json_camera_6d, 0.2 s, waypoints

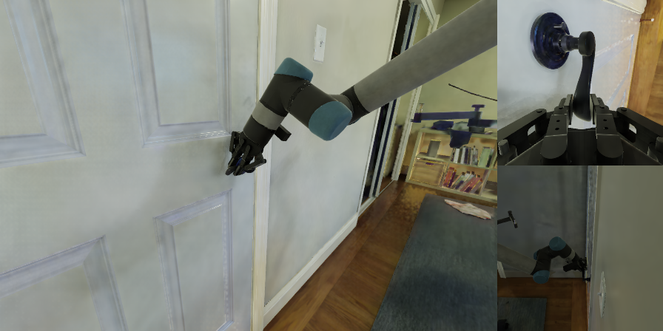R -36 4 582, -49 74 47, 59 67 -44, 21. Camera 335, 1 -95 -31
{"arm": {"position": [-0.036, 0.004, 0.582], "rotation": [0.640, -0.065, 0.765, 0.593, 0.675, -0.439], "gripper": 0.021}}

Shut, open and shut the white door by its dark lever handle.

{"arm": {"position": [-0.038, 0.004, 0.582], "rotation": [0.630, -0.069, 0.774, 0.602, 0.673, -0.430], "gripper": 0.000}}
